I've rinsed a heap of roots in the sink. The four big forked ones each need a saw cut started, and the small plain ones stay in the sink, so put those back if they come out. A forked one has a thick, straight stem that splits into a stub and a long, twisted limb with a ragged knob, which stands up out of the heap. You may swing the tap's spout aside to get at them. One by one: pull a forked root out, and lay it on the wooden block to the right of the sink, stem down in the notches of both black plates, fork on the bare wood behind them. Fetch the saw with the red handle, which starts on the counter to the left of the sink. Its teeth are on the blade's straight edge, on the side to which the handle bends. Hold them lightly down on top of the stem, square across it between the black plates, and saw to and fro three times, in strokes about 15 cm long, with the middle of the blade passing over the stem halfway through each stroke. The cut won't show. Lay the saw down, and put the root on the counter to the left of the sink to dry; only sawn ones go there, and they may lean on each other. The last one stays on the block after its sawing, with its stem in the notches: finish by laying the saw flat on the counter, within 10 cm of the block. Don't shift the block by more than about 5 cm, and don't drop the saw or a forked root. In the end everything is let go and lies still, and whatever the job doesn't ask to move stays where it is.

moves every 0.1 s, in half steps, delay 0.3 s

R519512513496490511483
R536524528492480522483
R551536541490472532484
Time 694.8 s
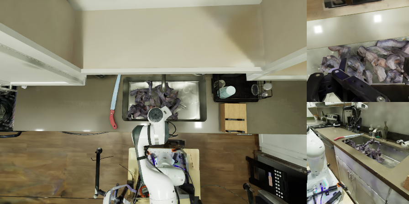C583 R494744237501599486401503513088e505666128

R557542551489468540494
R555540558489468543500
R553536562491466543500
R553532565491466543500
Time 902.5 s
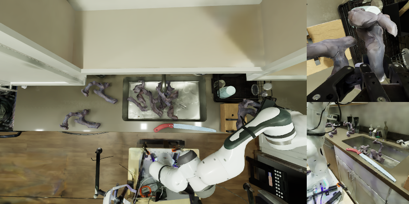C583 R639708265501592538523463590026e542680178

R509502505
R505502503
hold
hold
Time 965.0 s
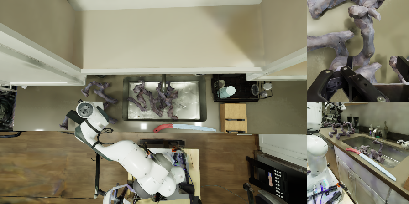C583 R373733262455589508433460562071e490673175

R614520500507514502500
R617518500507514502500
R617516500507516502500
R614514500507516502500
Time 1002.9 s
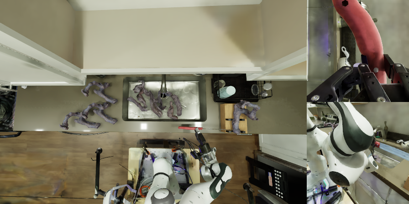C583 R561750226461504592500400504030e505665136

R504488512507498505490
R504486512507498505490
R504484512507498505490
R506484511507500505490
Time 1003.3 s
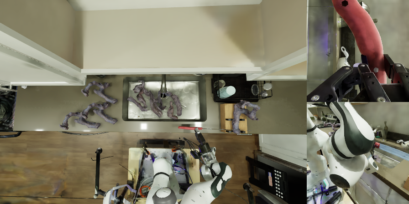C583 R561751226461503592499400503030e507664137

R506484511505500503490
R505486509
R504488507
R503488503
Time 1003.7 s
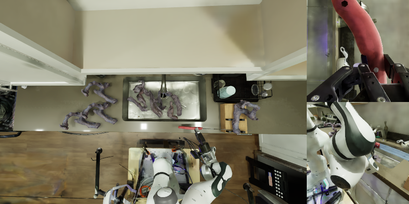C583 R561751227460501592500400501031e508664138

R501490502
R499492498
R499492498
R497492500
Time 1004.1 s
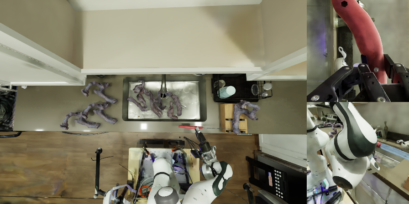C583 R562750228460500592501400500031e510664139

R497494500
R497494500
R497496500
R497496500
R497496500
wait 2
R497502500
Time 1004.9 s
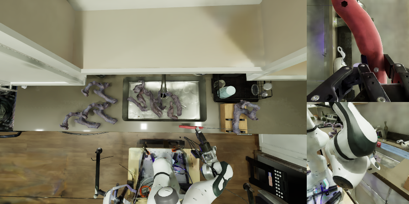C583 R562749228460499592501400500031e509664138

R497504500
R497504500
R504518502
R512532505499500498490
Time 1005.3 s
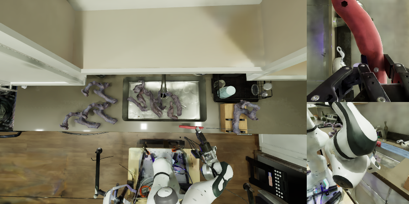C583 R562749228460499592501400500031e509664138

R542534510
R571534511
R591530513
R606526509500500500490
R610524505
R611522503
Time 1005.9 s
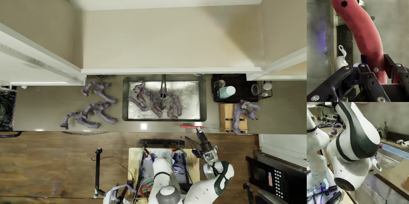C583 R565751229461500592501400501031e513665140

R614520500
R615516499
R614514497
R614512494
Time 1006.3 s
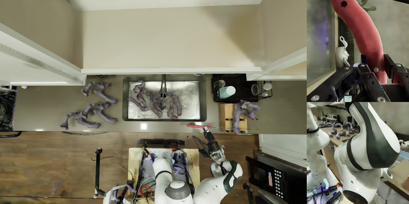C583 R579752229461501592500400501031e524666146

R613510493
R563506492
R516502492
R462502492
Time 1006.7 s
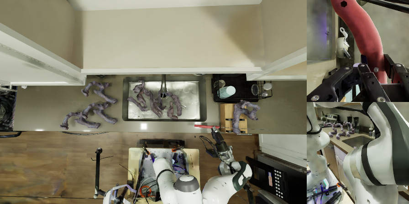C583 R593752229462501592500400501031e533669151

R431500492503498503490
R410500491
R392502491
R384504491
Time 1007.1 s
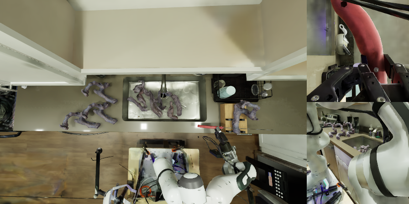C583 R597752229461500592501400501031e537670152

R386508493
R386510493496500495490
R384510494495500494490
R388510493496500493490
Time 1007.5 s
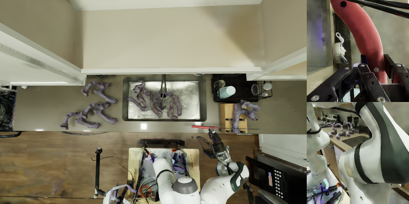C583 R584750228461497592505400499031e529667148

R397512497496500493490
R408514501496500493490
R455520505498500494490
R502524512498500494490
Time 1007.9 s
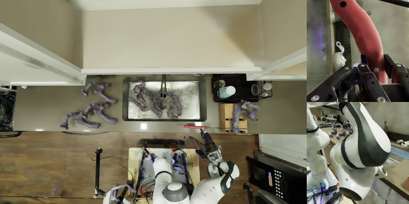C583 R570750228460497592505400499031e518665143

R550526511
R584528511
R601530510
R613528506
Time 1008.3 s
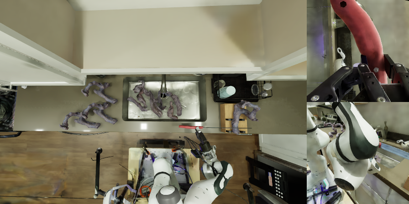C583 R562750228460498591504400499031e513664140

R615524502
R614520497
R616518496
R616516496
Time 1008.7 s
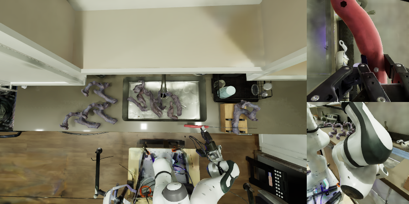C583 R574751230461500592502400501031e520665144

R613514496
R603512493
R595508492
R548506492
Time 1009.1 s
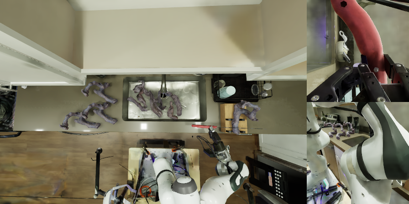C583 R588752229461500592501400501031e531668149

R505502491
R458500493
R428500491
R407500491
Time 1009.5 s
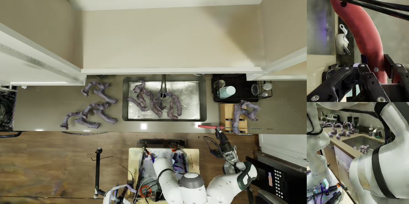C583 R598752229461500592501400501031e538671152

R392502491
R386504493
R387508492
R386510493496500495490
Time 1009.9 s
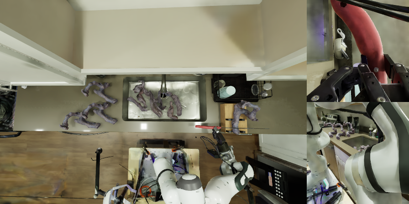C583 R591751228460498592504400499031e534669151

R386510493498502494490
R388510493496502493490
R398512498496502493490
R408514501496500493490e417494475
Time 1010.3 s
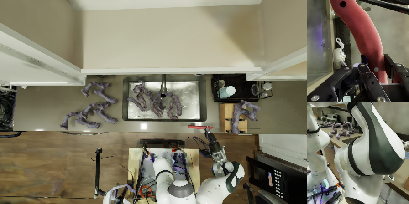C583 R577750228460497592505400499031e524666146

R457518507498502494490e466498497
R504522512498502494490
R556526508499504496490
R586528507
